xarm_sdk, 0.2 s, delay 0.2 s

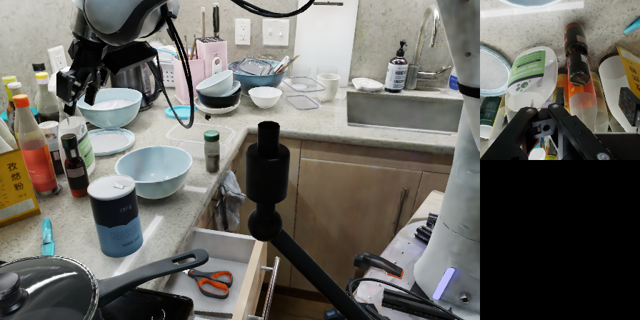R 729 279 240, 39 15 -91, -36 93 0, 59. Camera -28 641 523, 57 -67 -48, -76 -65 0
arm.set_servo_cartesian([729.0, 278.6, 240.3, 179.8, 24.7, -158.9])
arm.set_gripper_position(570)

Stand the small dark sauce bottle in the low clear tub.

arm.set_servo_cartesian([745.3, 284.0, 195.1, 179.9, 24.6, -158.7])
